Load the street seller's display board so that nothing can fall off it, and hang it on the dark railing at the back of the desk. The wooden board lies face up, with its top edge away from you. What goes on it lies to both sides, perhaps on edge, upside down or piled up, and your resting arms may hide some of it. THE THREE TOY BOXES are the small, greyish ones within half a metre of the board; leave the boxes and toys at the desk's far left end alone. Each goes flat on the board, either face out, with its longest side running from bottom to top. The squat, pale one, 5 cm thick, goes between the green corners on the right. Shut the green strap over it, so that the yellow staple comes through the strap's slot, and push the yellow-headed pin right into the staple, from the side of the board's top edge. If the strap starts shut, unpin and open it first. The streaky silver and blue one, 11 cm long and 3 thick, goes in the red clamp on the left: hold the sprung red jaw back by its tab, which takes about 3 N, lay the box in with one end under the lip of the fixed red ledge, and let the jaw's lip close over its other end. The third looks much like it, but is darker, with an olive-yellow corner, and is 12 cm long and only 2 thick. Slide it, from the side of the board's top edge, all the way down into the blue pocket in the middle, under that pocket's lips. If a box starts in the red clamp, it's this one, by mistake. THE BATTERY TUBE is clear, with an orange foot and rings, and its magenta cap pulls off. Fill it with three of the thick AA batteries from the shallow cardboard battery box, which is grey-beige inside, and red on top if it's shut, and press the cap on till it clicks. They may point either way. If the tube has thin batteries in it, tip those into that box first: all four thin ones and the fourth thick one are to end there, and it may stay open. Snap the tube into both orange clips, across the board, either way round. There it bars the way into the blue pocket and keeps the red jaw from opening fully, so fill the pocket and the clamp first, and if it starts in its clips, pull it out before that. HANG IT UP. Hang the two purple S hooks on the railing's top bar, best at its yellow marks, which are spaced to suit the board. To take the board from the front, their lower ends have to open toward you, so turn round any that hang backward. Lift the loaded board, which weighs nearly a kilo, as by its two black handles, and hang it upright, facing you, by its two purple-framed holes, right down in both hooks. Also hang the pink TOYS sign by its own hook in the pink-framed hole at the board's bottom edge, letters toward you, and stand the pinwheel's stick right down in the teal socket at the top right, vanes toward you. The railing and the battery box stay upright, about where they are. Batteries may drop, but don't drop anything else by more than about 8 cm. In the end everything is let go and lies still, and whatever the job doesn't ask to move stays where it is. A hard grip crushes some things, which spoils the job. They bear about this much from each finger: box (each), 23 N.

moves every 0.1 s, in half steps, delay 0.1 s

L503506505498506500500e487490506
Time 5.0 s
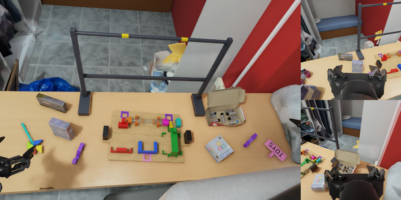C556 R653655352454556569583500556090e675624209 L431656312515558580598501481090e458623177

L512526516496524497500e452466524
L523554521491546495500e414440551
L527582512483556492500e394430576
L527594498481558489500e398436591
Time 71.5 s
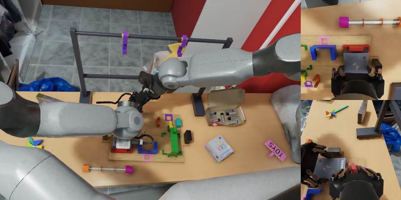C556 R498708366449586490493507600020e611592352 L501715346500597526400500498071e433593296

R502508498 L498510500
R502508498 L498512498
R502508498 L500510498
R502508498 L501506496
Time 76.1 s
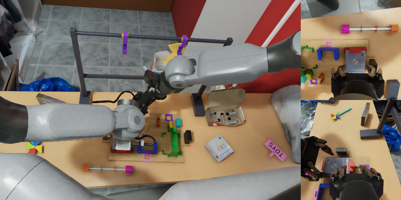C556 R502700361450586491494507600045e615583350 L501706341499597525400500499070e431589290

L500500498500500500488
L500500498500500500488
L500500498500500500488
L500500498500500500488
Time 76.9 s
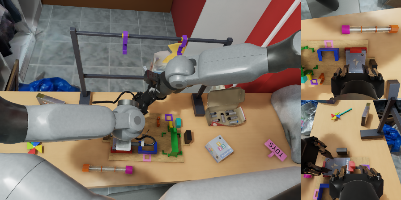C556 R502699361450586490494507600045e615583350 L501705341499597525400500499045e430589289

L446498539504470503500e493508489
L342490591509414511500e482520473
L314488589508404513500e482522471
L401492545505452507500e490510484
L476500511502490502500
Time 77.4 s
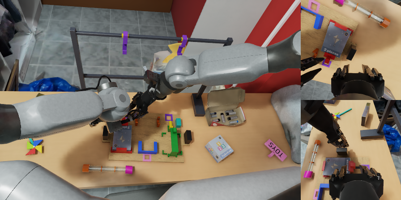C556 R502699361450586490494508600045e615583350 L474704354480595525413495451045e428592286

hold
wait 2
L484498516504490503500e501504504
L436492556511466508500e504512513
L383484589518440513500e509522523
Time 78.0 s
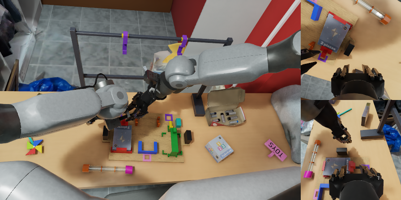C556 R502699361450586490494508600045e615583350 L468703359475593526419494441045e428594287

L352478592520420515500e512532530
L355482571518416513500e514536532
L383488544515426510500e512532528
L427496518509452505500e508522517
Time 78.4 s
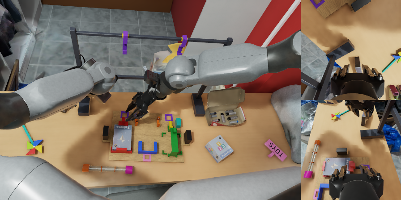C556 R502699361450586490494508600045e615583350 L440699373453587517464499407045e430599292

L473500508504480501500e503510506
L494500501
hold
hold
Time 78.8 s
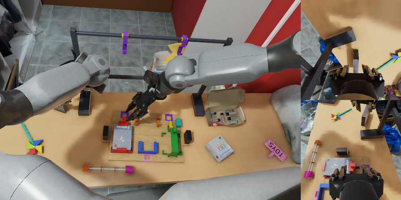C556 R502699361450586490494508600045e615583350 L436699374451586514472500404044e431601293

hold
L496510499
L494520499
L490524501
L488522502e507494509
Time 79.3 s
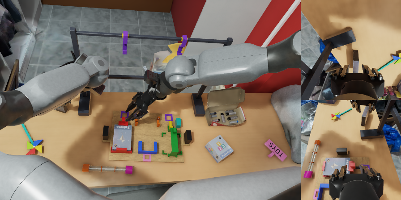C556 R502699361450586490494508600045e615583350 L436701374452586514473500404044e431602293

L488522502e507490511
L485518504
L483520504
L486524502
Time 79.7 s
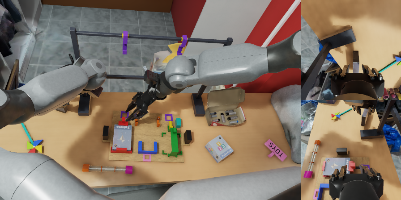C556 R502699361450586490494508600045e615583350 L433706375452586514473501404044e432602295

L488524500
L488522502
L492514501
L492514499e505496509
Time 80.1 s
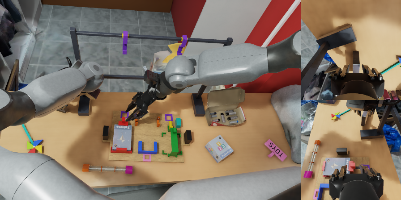C556 R502699361450586490494508600045e615583350 L431710375451586514473500404044e432603295

L492516503e507496509
L490512503
L494506501500500500494
L498506500500500500494
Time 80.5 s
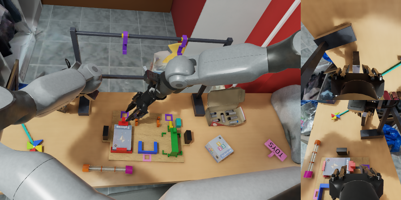C556 R502699361450586490494508600045e615583350 L430712375452586514473500404043e433603296

L498504500500500500488
L498504500500500500488
L500502500500500500488
L500502500500500500488
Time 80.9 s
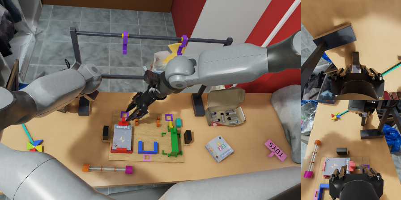C556 R502699361450586490494508600045e615583350 L429712375452586514473500404030e433603296

L500502500500500500488
L500502500500500500488
L500500500500500500490
L500500500500500500492
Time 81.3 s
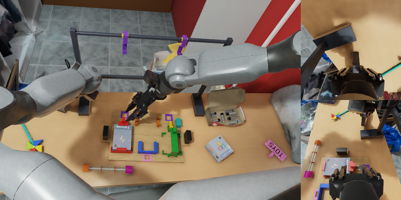C556 R502699361450586490494508600045e615583350 L429713375452586514473500404016e433603296

L500500500500500500494
L500500500500500500494
L500500500500500500494
L500490500500500500504
L500480500
L500472500
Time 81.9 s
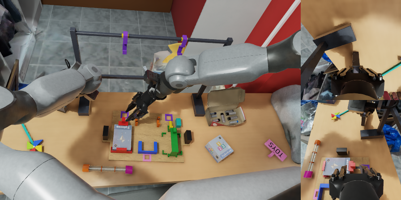C556 R502699361450586490494508600045e615583350 L430711375451586514473500404016e433602296

L498472500
L500472500
L500472500
L500482500
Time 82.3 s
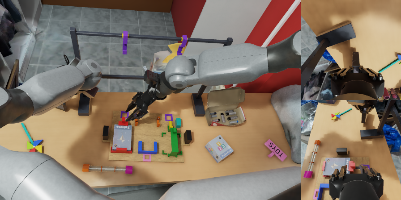C556 R502699361450586490494508600045e615583350 L429706375451586514473500404016e432600295

L500492502
hold
hold
L517494496499502496500e497496495
L559480486495510481500e490488482
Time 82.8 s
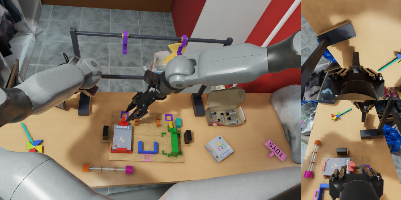C556 R502699361450586490494508600045e615583350 L430705375452587514473500404016e431599294

L617458474491520464500e479480461
L667426463493532453500e473474446
L704394444494546445500e469472431
L715364419498558443500e469474421
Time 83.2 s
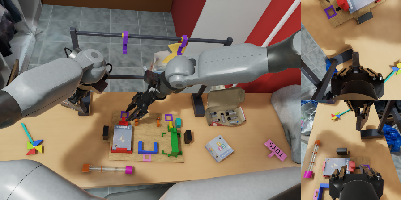C556 R502699361450586490494508600045e615583350 L463693365487598512453505412016e427595284

L710348396503568448500e471480415
L690348371506572456500e475488418
L657366360509570467500e480496425
L618394367511562477500e485502435
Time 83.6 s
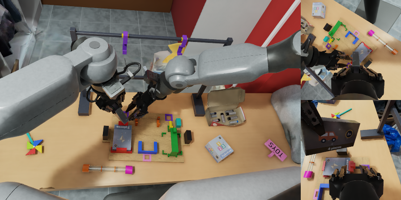C556 R502699361450586490494508600045e615583350 L499666344524597511424525440016e422592270

L580428388510548485500e489504450
L544460429507530493500e494504469
L514486474504512499500e498502488
L503496496
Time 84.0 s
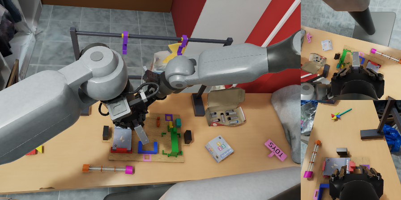C556 R502699361450586490494508600045e615583350 L514653324536593507413536466016e420593261

hold
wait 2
L512504504501500496500e501502504
L541518512496500487500e503508525
L580538519491498475500e507518551
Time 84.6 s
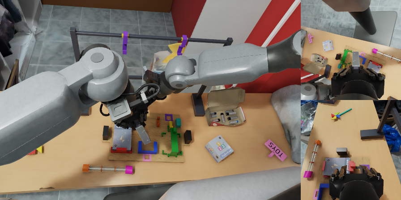C556 R502699361450586490494508600045e615583350 L516654325539592507414538466016e420594262

L609552527487496464500e511534568
L626558524483496459500e516550577
L628556522484494457500e520562573
L617548516485492460500e520568559
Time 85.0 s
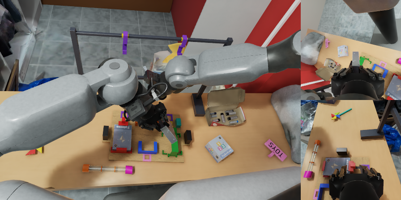C556 R502699361450586490494508600045e615583350 L544665331565576500431559459016e423602276

L593538511488492468500e518562543
L558522506493494479500e513542524
L522510503497498492500e505518509
L504502503
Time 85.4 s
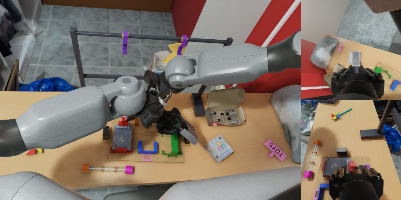C556 R502699361450586490494508600045e615583350 L557670332576565499443567453016e426611283

hold
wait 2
R503492505502498502500e506496499
R510470516505492511500e529488494
R522440529509486519500e562478487
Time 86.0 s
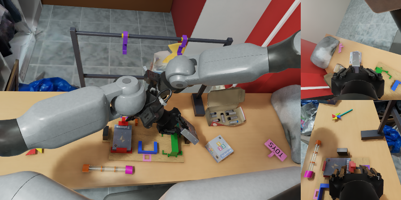C556 R502698361448585490491507599045e618582349 L557670332576565499443567453016e426611284

R541414536515478526500e592472477
R561396525520470531500e614470465
R586390508522462531500e628470451
R607396485522456527500e634478440
